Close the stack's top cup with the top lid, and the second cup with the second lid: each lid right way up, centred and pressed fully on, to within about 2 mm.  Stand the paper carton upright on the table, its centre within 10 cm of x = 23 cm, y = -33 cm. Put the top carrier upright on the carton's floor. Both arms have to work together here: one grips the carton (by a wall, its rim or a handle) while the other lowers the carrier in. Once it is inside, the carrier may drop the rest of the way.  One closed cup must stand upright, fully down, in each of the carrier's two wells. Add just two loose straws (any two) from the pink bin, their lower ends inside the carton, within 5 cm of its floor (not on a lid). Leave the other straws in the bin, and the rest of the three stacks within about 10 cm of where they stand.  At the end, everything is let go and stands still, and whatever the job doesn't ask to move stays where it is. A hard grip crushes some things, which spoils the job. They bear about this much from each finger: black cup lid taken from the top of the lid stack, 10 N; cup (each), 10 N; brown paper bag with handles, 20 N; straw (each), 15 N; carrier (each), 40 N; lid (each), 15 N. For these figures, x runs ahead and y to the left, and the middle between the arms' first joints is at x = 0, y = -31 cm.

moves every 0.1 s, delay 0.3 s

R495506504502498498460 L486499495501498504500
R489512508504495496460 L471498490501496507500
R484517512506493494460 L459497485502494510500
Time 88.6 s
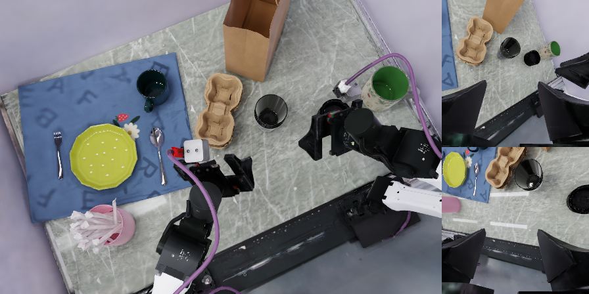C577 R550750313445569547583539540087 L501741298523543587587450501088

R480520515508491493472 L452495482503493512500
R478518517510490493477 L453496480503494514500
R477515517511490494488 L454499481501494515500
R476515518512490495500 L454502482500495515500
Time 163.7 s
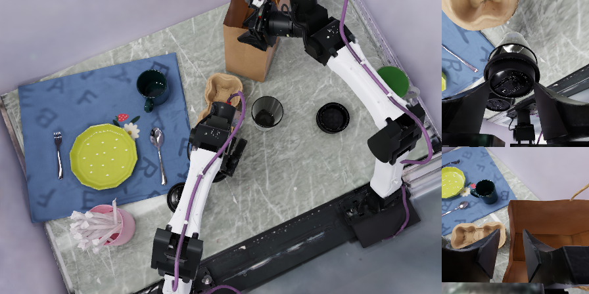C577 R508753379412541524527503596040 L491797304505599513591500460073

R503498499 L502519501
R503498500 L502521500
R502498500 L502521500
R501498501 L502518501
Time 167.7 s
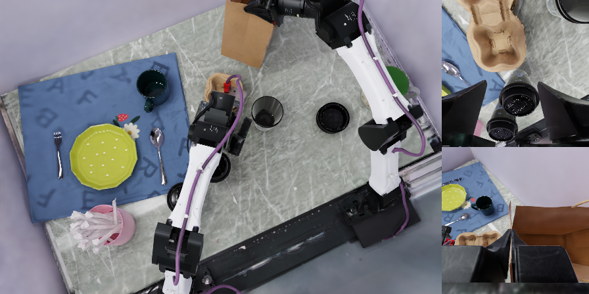C577 R510733383410534528530499595003 L494797322511593536593503464087

R512478501504531503500 L500494554523493491500
R514484504504532503500 L501492555524493491500
R516492506502533502500 L500490556524493491500
R516500507501534502500 L499487544520495493500
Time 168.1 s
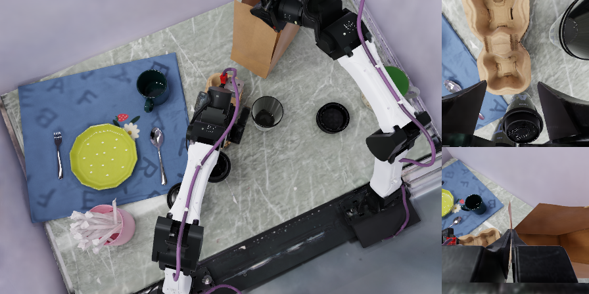C577 R514735383421539547552502585003 L495800334514585552595503469087

R516504507501535501500 L497484532515496495500
R510517504501528501500 L495483520510497496500
R506524502501521501500 L495482515508497497500
R504521502501514502500 L494485512506497498500
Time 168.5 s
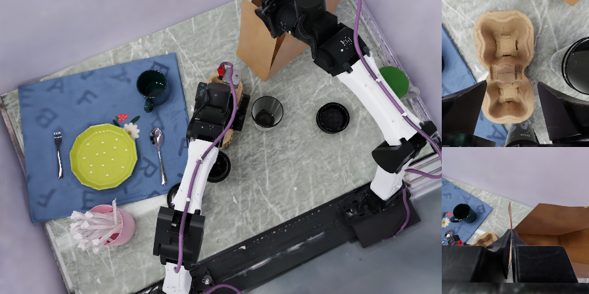C577 R517735382437540567573501568003 L497803346516575564596502473087

R500516502502510503500 L494486510505498498500
R497509502503507505500 L494487509505498498500
R495509499504505505500 L496488507504499499500
R496504498503503504500 L499489504503500499500
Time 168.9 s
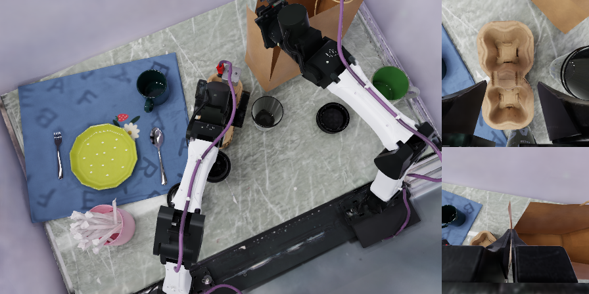C577 R518745382451544575583499555003 L497802348517572567597501475087

R496502498503503504500 L502491502
R497499499503503505500 L502492501
R497502499503503504500 L502492501
R496503497503502504500 L502492501
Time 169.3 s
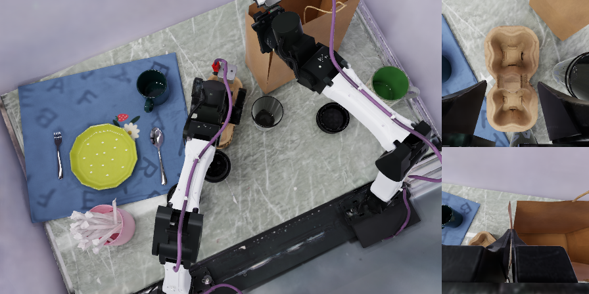C577 R517750381453544576585499553003 L495801350516570569597501476087

R496502497503502504500 L502493501
R496502497503502504500 L502495500
R497502497502502503500 L501497499
R497502498501502503500 L501498498
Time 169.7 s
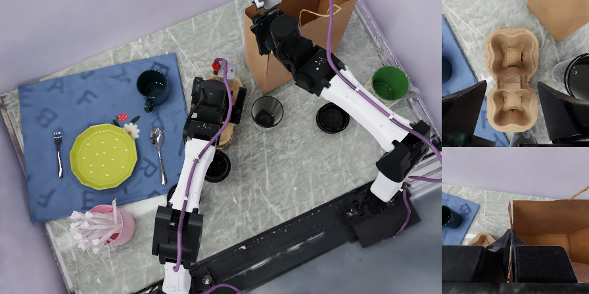C577 R516752381453543577585499552003 L495800350516570570597501476087

R498502498501502503500 L500498498
R498502498500502502500 L500498498
R498502498 L500499498
R499502498
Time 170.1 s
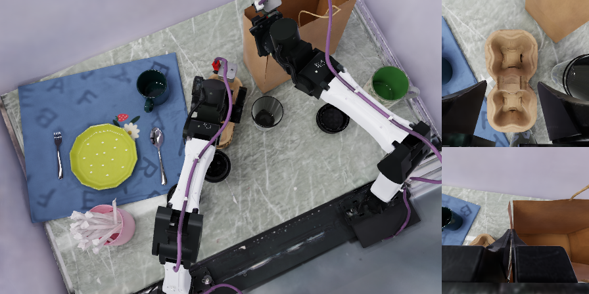C577 R515753381453541578585499552003 L495799350517569570597501476087

R499502498 L500502498
R499502498 L499503498
R499502499 L499503498
R500502499 L499503499
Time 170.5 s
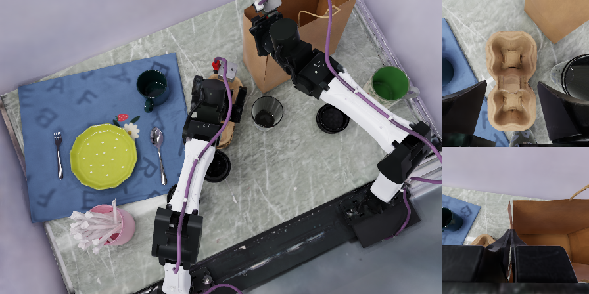C577 R515753381453541578586499552003 L496798351517569571597501476087

L500503498
L500503498
L500503498
L499503499
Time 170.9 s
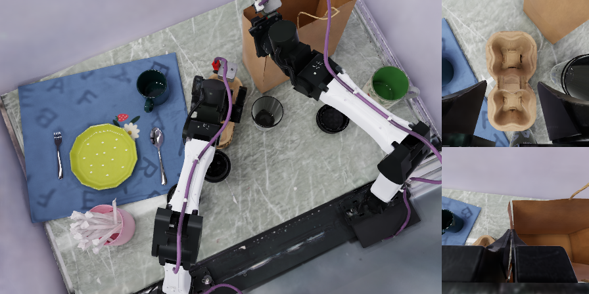C577 R515753381454540579586500550003 L496798351517569571597501476087

L499503499
L499503499
L500502499
L500502499
L500502499
L500502500
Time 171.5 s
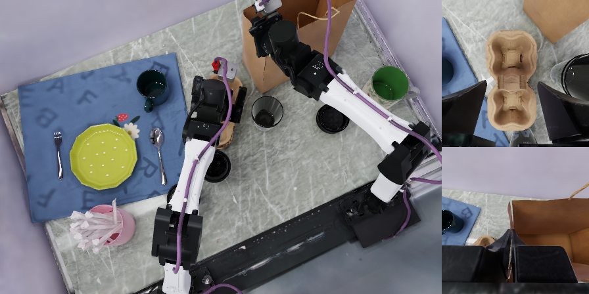C577 R515753381454540579586500550003 L495798350517569570597501476087

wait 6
R501501499500500500537
R501501500500500500537
R501500500500500500529
R500496500
R500496500
R500496500
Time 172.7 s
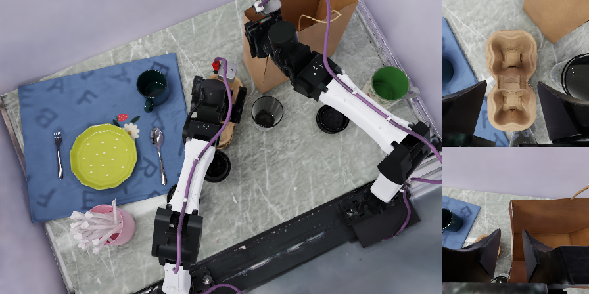C577 R515754381454541579586500550038 L495798350517569570597501476087

R500496500
R500496500
R500496500
R500478500
R501459500
R504439503503499502500
R506434506503498502500
R514451512501498499500
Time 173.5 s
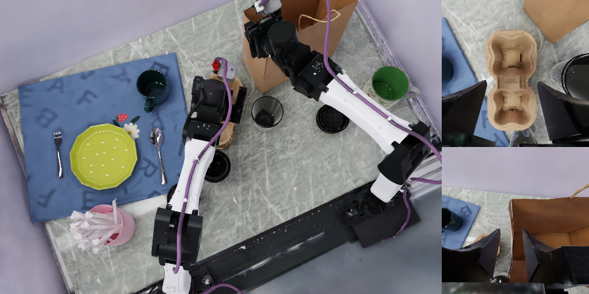C577 R516752380454541579586500550039 L495798350517569570597501476087

R520466517499497495500
R528490525497498493500
R532505528496498492500
R532516528495497492500
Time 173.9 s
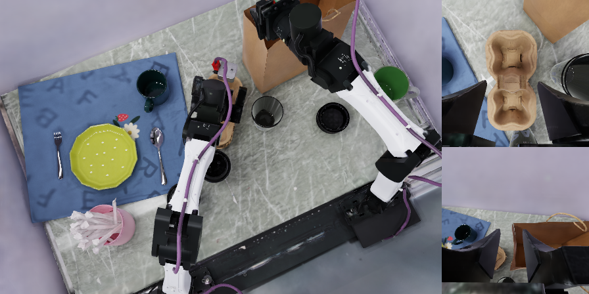C577 R518722380449528582586505552039 L495798350517569570597501476087

R531518529496496493500
R529516530498496494500
R530516531499496495500
R518515524499496496500
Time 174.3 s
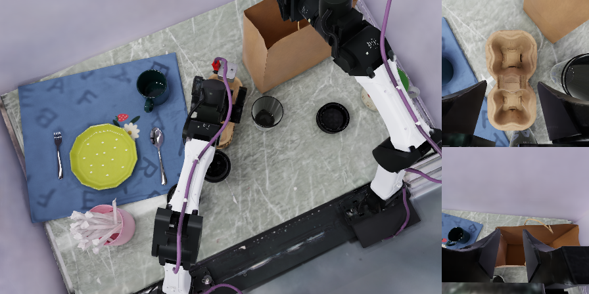C577 R529715385451529582586504550039 L495798350517569570597501476087

R519514524499496496500
R521515526499495497500
R524514528499496497500
R531514533499497497500
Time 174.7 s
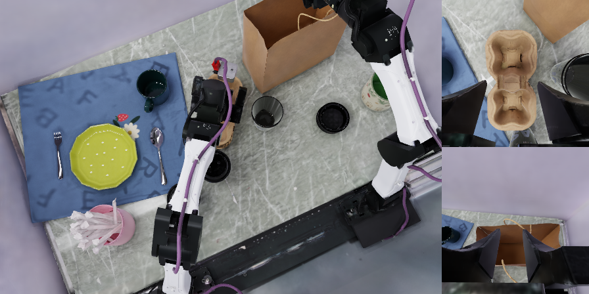C577 R541716393452530582587503550039 L495798350517569570597501476087

R532514535500497497500
R524514530499496497500
R525518530499495497500
R526519530499495497500
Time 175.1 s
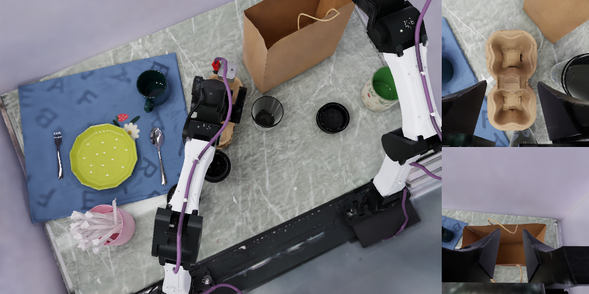C577 R552716399452530582587503550039 L495798350517569570597501476087

R524521528498495497500
R521532526497496496500
R515539522496496496500
R510545519496496496500
